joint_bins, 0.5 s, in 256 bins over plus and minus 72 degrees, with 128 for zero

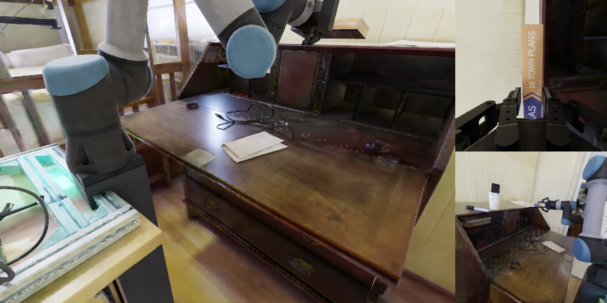R joints -237 -72 127 -216 -33 74, 570 -246 307, 98 3 -18, -18 -1 -98, 28. Camera -122 -557 285, 62 62 -47, 70 -71 0

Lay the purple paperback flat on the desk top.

146 146 111 113 110 139 0
